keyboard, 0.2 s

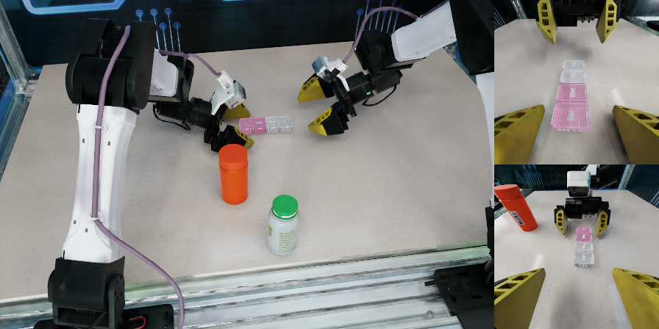R 128 568 738, -89 44 -13, -15 -1 99, 92. L -5 606 727, 89 44 7, 9 -1 -100, 93. Camera 620, 0 70 71, 100 1 0

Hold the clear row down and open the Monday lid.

-
